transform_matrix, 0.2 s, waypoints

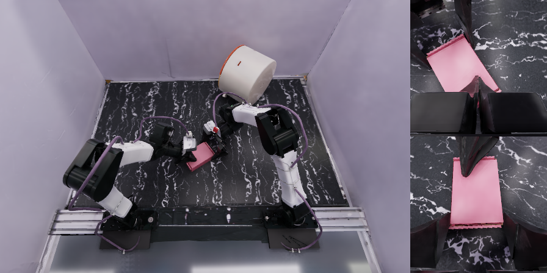R 297 8 25, -48 79 -38, 85 52 0, 92. L 241 64 44, 0 -88 -47, -100 -1 3, 0. Camera -127 16 856, 51 0 -86, -1 -100 0
right matrix: -0.200 0.853 -0.482 0.297 0.320 0.522 0.791 0.008 0.926 0.004 -0.378 0.025; gripper: 0.092
left matrix: 0.030 -1.000 0.000 0.241 -0.471 -0.014 -0.882 0.064 0.882 0.026 -0.471 0.044; gripper: 0.000

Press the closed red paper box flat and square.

right matrix: -0.204 0.852 -0.481 0.298 0.322 0.523 0.789 0.008 0.924 0.006 -0.382 0.024
left matrix: 0.024 -1.000 0.003 0.242 -0.477 -0.014 -0.879 0.062 0.879 0.019 -0.477 0.043
